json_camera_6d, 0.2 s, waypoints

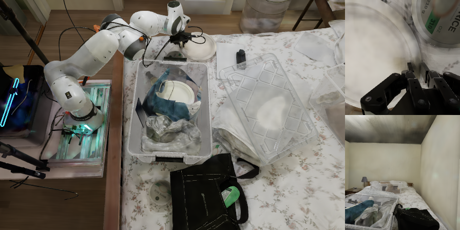R 63 -483 1533, 16 37 91, -98 13 12, 20. Camera 1196, 0 -45 -89
{"arm": {"position": [0.063, -0.483, 1.533], "rotation": [0.076, 0.918, -0.389, -0.985, 0.130, 0.115], "gripper": 0.020}}

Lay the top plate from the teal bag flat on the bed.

{"arm": {"position": [0.060, -0.481, 1.545], "rotation": [0.076, 0.922, -0.380, -0.983, 0.132, 0.124], "gripper": 0.036}}
